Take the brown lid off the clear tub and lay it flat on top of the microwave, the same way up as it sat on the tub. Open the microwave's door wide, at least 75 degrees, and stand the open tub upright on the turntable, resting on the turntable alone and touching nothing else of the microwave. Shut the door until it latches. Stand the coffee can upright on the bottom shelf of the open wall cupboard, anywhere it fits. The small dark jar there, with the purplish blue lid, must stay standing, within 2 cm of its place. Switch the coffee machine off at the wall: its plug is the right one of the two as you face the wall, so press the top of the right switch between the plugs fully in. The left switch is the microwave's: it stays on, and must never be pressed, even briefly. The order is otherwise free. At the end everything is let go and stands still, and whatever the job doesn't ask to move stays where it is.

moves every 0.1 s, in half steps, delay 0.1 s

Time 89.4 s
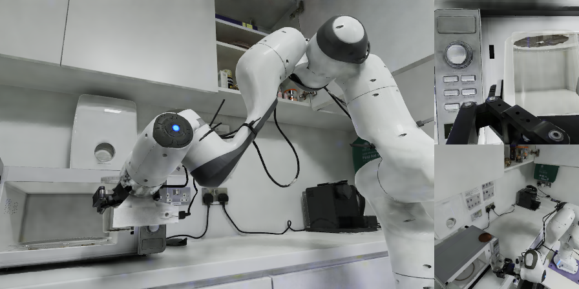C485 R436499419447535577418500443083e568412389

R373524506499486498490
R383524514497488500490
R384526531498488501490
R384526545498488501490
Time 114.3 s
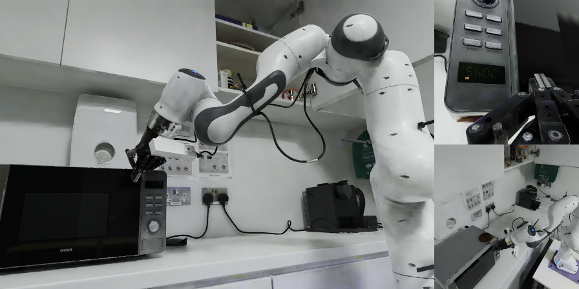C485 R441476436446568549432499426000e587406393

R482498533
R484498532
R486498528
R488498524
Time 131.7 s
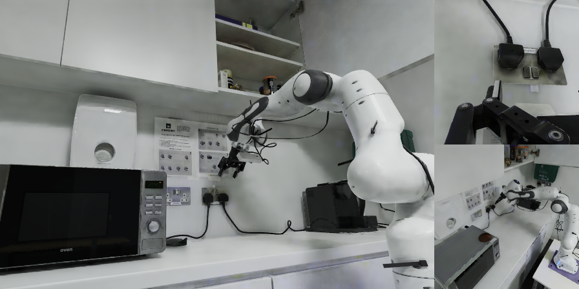C485 R513461569461576552420500440088e587416429

hold
hold
hold
hold
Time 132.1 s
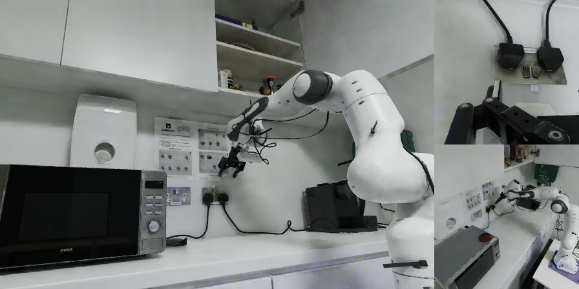C485 R513461569461576552420500440088e587416429

done
